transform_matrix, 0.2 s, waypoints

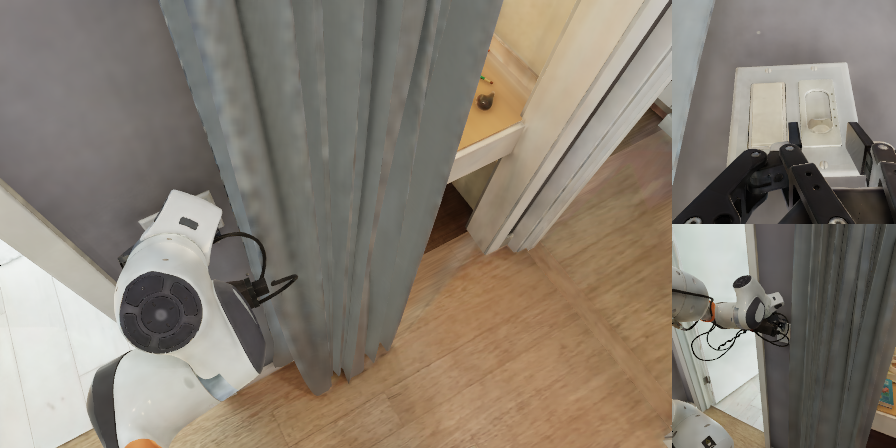R 537 113 1209, 69 7 -73, -9 100 0, 38. Camera 138 -7 1857, 44 -17 -88, -35 -94 0
matrix: -0.723 -0.090 0.685 0.537 -0.062 0.996 0.065 0.113 -0.688 0.004 -0.725 1.209; gripper: 0.038

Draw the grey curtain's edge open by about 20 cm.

matrix: -0.725 -0.099 0.681 0.495 -0.075 0.995 0.066 0.111 -0.684 -0.003 -0.729 1.218; gripper: 0.059
